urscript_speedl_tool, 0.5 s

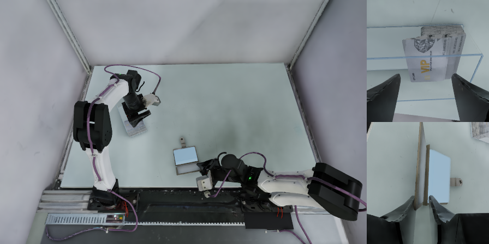R 46 894 304, -86 46 21, -20 -69 69, 16. L -254 882 538, 8 100 1, 42 -3 -91, 67. Camera 944, -2 86 51, 100 2 0

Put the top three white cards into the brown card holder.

speedl(in_tool([0.000, 0.000, 0.000, 0.00, 0.00, 0.00]), a=5) # right
rq_move(210) # right
speedl(in_tool([0.001, 0.005, 0.020, 0.00, 0.00, 0.00]), a=5) # left
rq_move(47) # left
